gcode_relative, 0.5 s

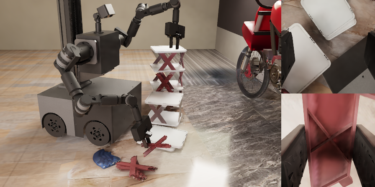R 463 -286 110, 27 12 -95, -12 -98 -16, 31. L 475 230 617, 8 -37 -93, -53 -80 27, 52. Camera 946 -1667 973, -34 88 -34, 93 36 0

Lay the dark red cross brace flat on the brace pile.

T1 G91 G1 X-95.2 Y-103.5 Z-32.3 A-6.5 B15.5 C-11.1 S0.0
T2 G91 G1 X0.0 Y0.0 Z0.0 A0.0 B0.0 C0.0 S51.4
